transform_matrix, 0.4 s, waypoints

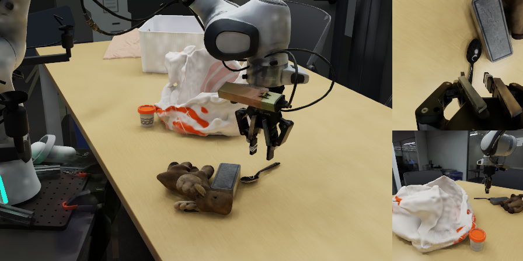R 597 -9 64, 0 0 -100, -81 59 0, 41. Camera 471 -1087 591, -2 92 -40, 100 2 0
matrix: -0.590 -0.807 -0.002 0.597 -0.807 0.590 0.000 -0.009 0.001 0.002 -1.000 0.064; gripper: 0.041

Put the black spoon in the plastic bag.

matrix: -0.611 -0.791 -0.002 0.593 -0.791 0.611 0.000 -0.009 0.001 0.002 -1.000 0.018; gripper: 0.042
